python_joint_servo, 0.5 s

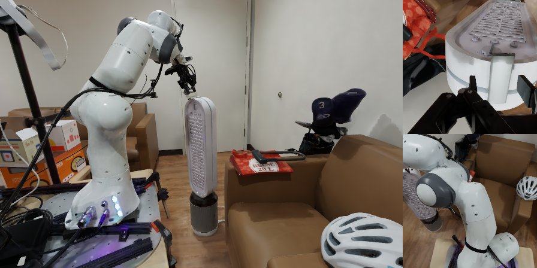R joints 30 38 46 -70 -47 97 43, 439 590 401, 33 -10 -94, -49 83 -27, 52. Camera 115 -637 517, 28 91 -30, 95 -31 -4
arm.servo_j([0.529, 0.663, 0.797, -1.215, -0.827, 1.701, 0.747])
arm.gripper.move(0.052)

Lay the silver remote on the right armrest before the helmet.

arm.servo_j([0.537, 0.683, 0.797, -1.183, -0.838, 1.697, 0.751])
